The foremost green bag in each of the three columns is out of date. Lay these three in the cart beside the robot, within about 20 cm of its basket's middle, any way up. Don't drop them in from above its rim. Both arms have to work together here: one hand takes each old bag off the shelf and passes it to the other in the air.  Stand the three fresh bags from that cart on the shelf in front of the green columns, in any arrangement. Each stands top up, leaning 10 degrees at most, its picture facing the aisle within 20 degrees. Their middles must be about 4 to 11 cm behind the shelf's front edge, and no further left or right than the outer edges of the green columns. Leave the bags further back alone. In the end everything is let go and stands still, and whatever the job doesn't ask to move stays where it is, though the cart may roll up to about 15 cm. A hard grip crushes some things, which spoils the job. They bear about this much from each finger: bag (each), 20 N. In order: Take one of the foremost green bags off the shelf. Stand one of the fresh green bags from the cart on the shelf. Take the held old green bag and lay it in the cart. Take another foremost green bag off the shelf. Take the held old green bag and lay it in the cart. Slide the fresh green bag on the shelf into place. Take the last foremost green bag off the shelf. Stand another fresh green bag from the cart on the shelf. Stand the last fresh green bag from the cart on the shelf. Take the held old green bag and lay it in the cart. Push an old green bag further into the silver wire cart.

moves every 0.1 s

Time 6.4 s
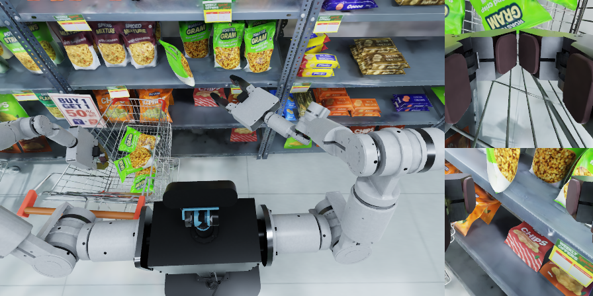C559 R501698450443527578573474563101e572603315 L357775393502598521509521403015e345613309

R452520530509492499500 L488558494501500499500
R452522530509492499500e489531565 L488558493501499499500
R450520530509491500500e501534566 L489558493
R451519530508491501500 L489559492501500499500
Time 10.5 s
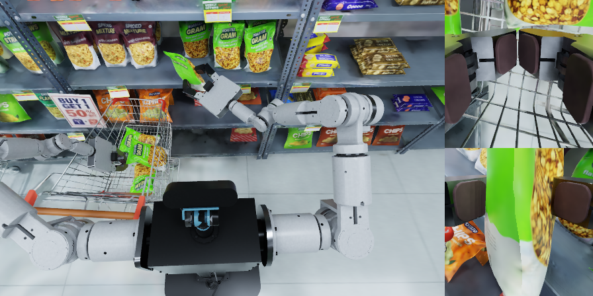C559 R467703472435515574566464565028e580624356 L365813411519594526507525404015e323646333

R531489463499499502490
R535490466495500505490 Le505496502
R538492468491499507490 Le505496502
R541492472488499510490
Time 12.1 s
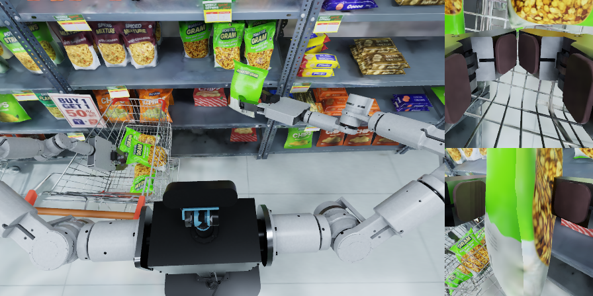C559 R526703441424528559565537567029e654626325 L365813412519594527508526404015e324645333

R498494500
R498493500
R498496500
R499498500
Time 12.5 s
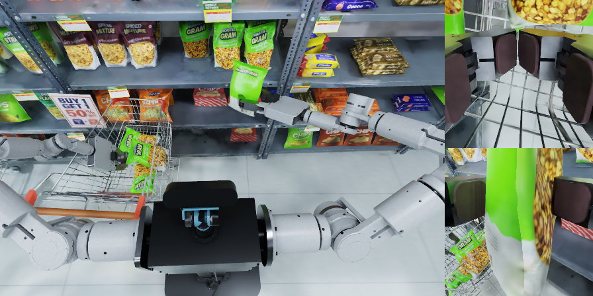C559 R525701441423527559564535568029e654627324 L365813412519594527508526404015e324645334

hold
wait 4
L502494510e502500502
L504489520e507497506
L506486523
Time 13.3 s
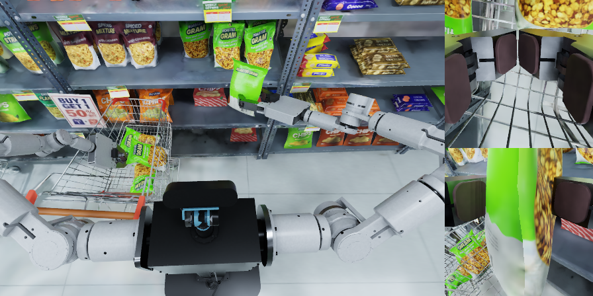C559 R525701441423527559564535568028e654627324 L366810416519595526508525403015e326645335

L507485521
L509483520
L511481519
L513480517
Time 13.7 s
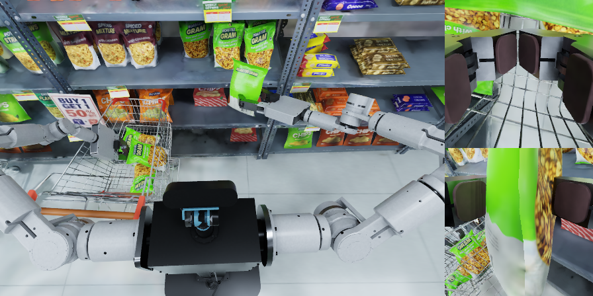C559 R525701441423527559564535568028e654627324 L370803424519595526507525403015e332641339

L515480515
L518480508e521482502
L520480502e521480499
L521480500
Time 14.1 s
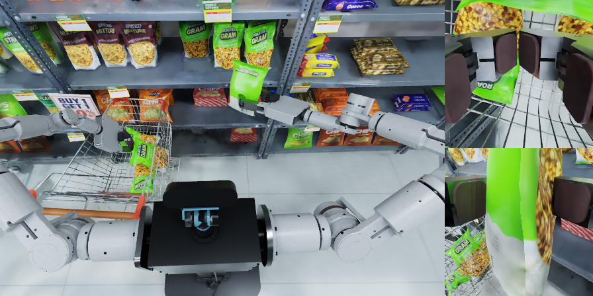C559 R525701441423527559564535568028e654627324 L378793429520594527508526404015e340635340

L522481499
L521485499
L520488499
L520490498
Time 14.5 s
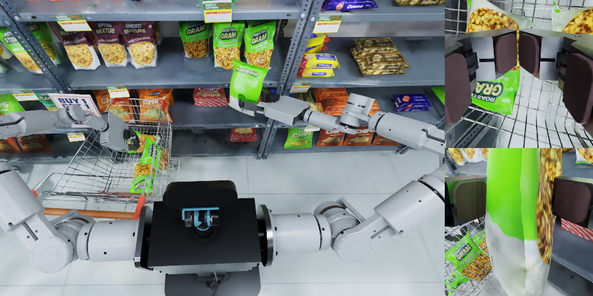C559 R525701441423527559564535568028e654627324 L387787429520594527508526404015e346630340

L520491498
L519493498
L517495499
L515496499
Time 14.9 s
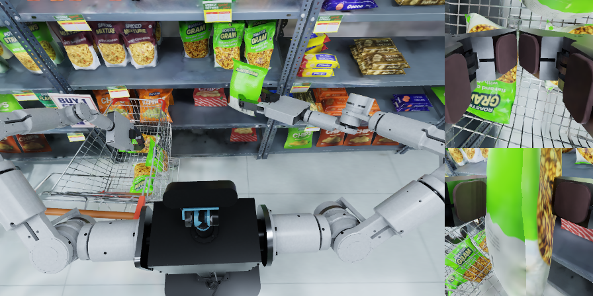C559 R525701441423527559564535568028e654627324 L395785428519595526507525404015e351626340

L515496499
L505479497
L494462495
L494462496503509501540
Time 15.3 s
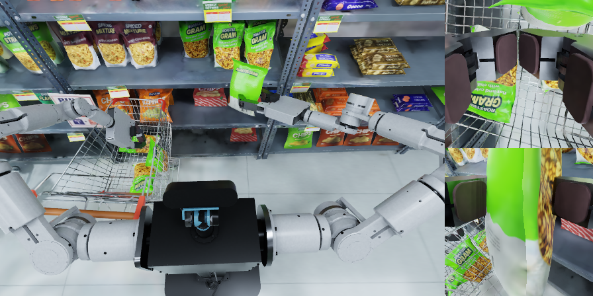C559 R525701441423527559564535568028e654627324 L398775425520594526504526403030e352622335

L496469495505518503540
L501482494507527505540e490495486
L504494493508534506540e488502493
L505498491507535507520
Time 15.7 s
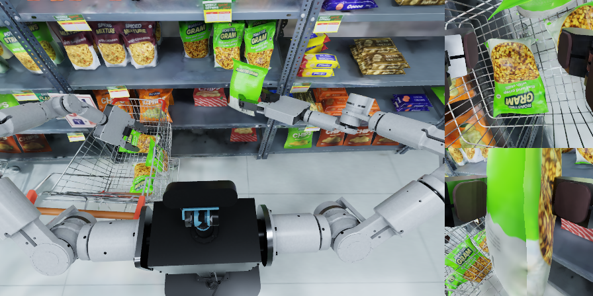C559 R525701441423527559564535568027e654627324 L397768423523594526459534415095e347620329

L506497491508536507500
L506497492508536507500
L506498492508535507500
L506498492508535507500
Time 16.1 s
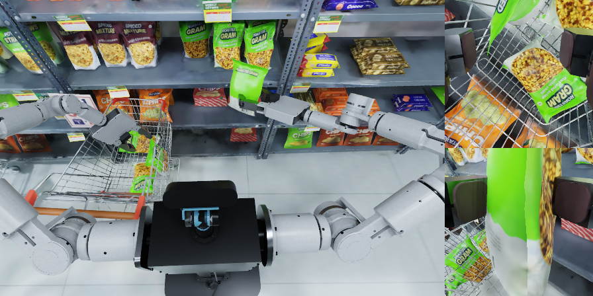C559 R525701441423527559564535568027e654627324 L399767419525594524417534456096e341624328

L505498491507536507500
L505497492507536507500
L506497492508536506500
L504499496504519503500
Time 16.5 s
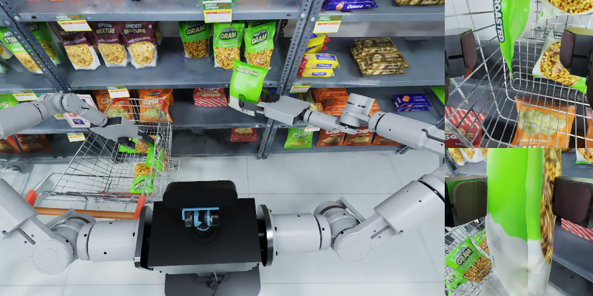C559 R525701441423527559564535568027e654627324 L402766415527594520404526507097e336627328

Le502499501
hold
hold
hold
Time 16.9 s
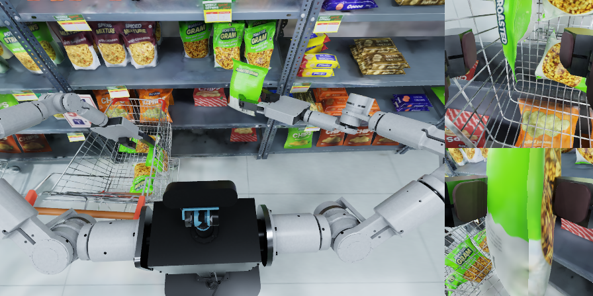C559 R525701441423527559564535568027e654627324 L403766415527594519404526508097e336627329

hold
L503512493499496499500
L505524486498492499500
L505527486498493499500
L505528488498494499500
